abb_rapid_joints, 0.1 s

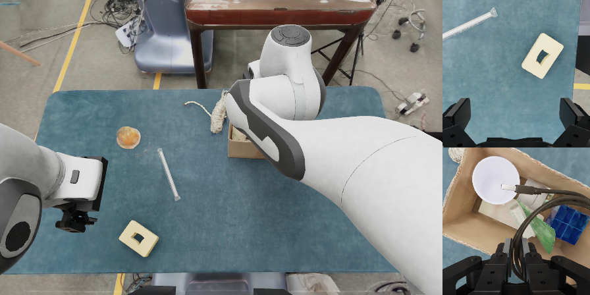R joints 3 13 7 -113 -2 127 -54, 592 -147 219, 1 0 -100, 35 -94 0, 8. L joints 1 -41 0 -153 0 112 44, 333 255 319, 1 1 -100, -100 -3 -1, 85. Camera 235 -34 863, 39 1 -92, 2 -100 -1
T_ROB_R: MoveAbsJ [3.4,13.3,6.7,-113.3,-2.0,127.0,-54.4], vmax, fine, tool0;
T_ROB_R: g_MoveTo 8.2;
T_ROB_L: MoveAbsJ [0.9,-41.0,-0.4,-152.5,0.1,112.0,44.3], vmax, fine, tool0;
T_ROB_L: g_MoveTo 84.9;

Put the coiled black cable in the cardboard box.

T_ROB_R: MoveAbsJ [3.1,13.6,6.7,-112.9,-2.0,126.8,-55.8], vmax, fine, tool0;
T_ROB_R: g_MoveTo 0.0;
